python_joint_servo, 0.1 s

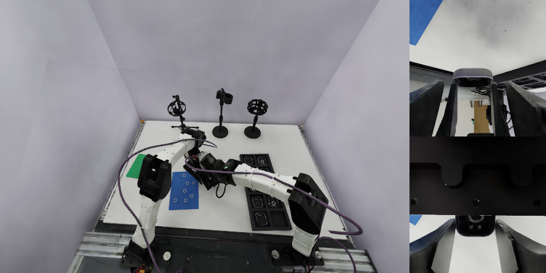R joints 51 108 82 -33 7 11, 287 39 93, 42 34 -84, 64 -77 0, 43. L joints -27 128 111 -81 19 -64, 311 56 89, -26 -22 -94, 63 -78 0, 70. Camera -77 43 832, 66 2 -75, 0 -100 -3
right.servo_j([0.896, 1.878, 1.430, -0.573, 0.118, 0.183])
right.gripper.move(0.043)
left.servo_j([-0.468, 2.240, 1.940, -1.420, 0.327, -1.125])
left.gripper.move(0.070)

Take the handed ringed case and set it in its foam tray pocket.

right.servo_j([0.906, 1.720, 1.232, -0.535, 0.168, 0.263])
right.gripper.move(0.000)
left.servo_j([-0.403, 2.270, 2.058, -1.562, 0.302, -1.002])
